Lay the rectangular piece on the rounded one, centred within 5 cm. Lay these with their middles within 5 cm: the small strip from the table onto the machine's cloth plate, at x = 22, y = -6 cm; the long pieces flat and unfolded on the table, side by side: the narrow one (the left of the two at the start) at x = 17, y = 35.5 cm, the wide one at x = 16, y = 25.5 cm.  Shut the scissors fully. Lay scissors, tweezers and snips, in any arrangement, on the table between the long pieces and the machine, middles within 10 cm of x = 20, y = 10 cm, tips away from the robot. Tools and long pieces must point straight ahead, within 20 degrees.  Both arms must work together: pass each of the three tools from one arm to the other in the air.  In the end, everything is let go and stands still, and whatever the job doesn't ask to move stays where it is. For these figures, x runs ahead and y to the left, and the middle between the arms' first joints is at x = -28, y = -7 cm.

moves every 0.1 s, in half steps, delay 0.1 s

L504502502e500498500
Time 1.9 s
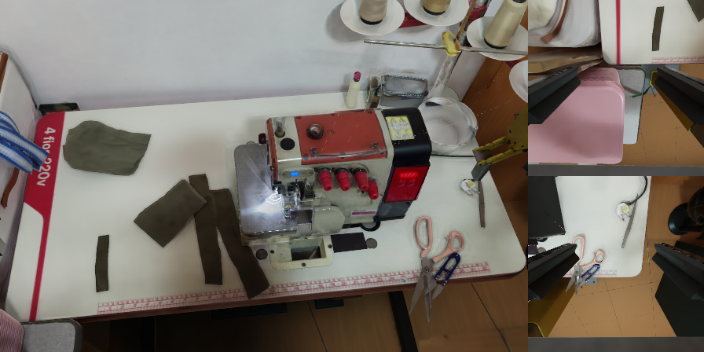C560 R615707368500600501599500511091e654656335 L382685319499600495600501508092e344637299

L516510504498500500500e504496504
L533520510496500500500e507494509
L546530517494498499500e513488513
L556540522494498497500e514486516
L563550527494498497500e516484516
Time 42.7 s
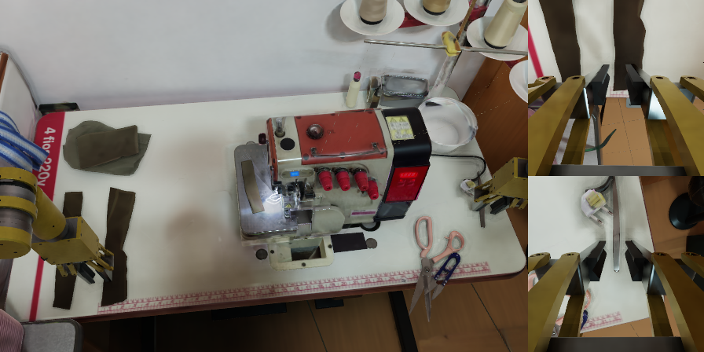C560 R623743370502599517599501483026e678656318 L417736328501600500599499513021e353634307

R500506498e504490502
R500504498e504488502
R502502502
R500504502
R500504500
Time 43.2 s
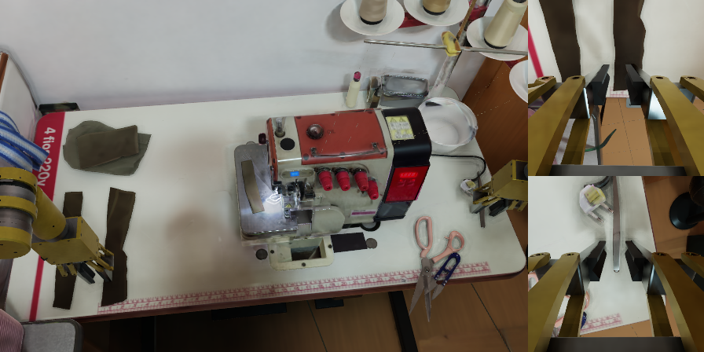C560 R623744369502599516599501483026e678655318 L417736328501600500599499513021e353634307

R500504500
R500506500
R500506500
R500506498
R498504500
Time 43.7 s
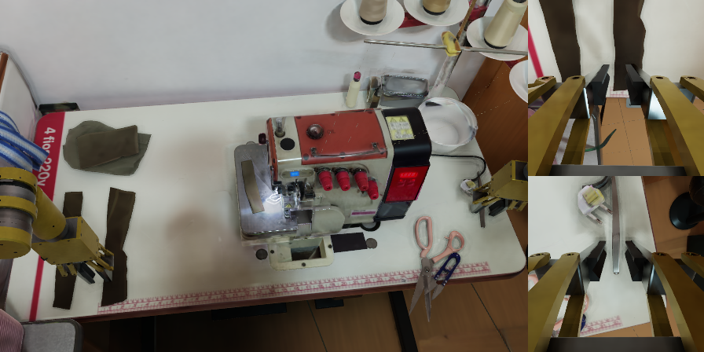C560 R623745370502599517599501483026e678655318 L417736328501600500599499513021e353634307

R500504500
R500504500e502490502
R500506500e502490502
R500500500
R500500500
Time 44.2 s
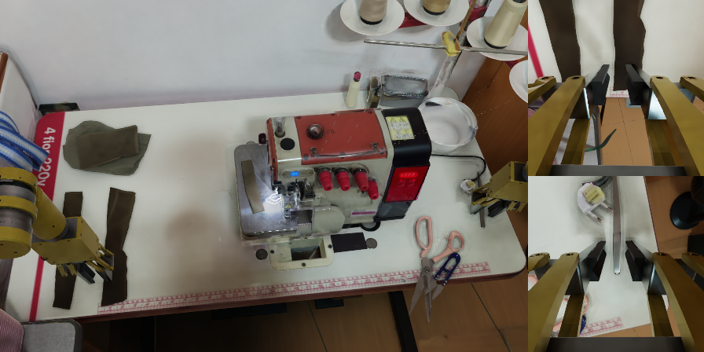C560 R623746370502599517599501483027e678654318 L417736328501600500599499513021e353634307

R500500500
R500498498
R500496498
hold
R500500500500500500473
R500500502500500500473
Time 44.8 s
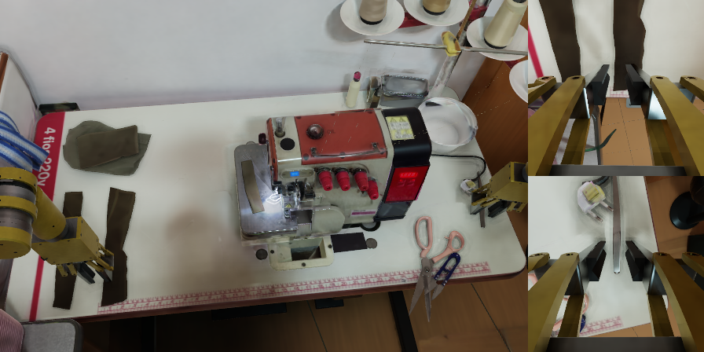C560 R623745369502599517599500483015e678654318 L417736328501600500599499513021e353634307

R500494500500500500486
R498496498500500500492
R500500500500500500492
R500500500500500500492
hold
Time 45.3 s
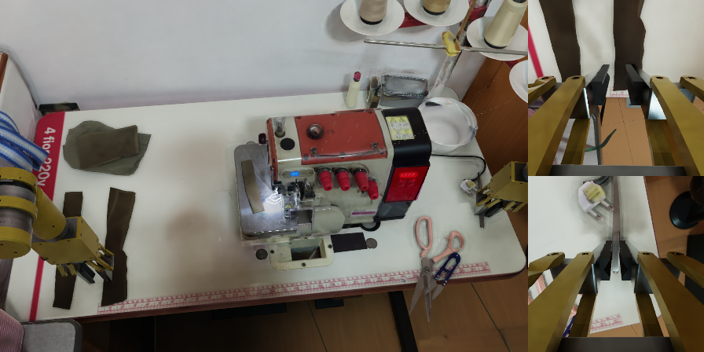C560 R623745369502599516599500483009e678653318 L417736328501600500599499513021e353634307

hold
R498496480494500499492
R496490461490500499492
R493484457490500499492
R493480455490500499492
R487456456490496501492 Le502518496
R480432460492494501492 Le502522496
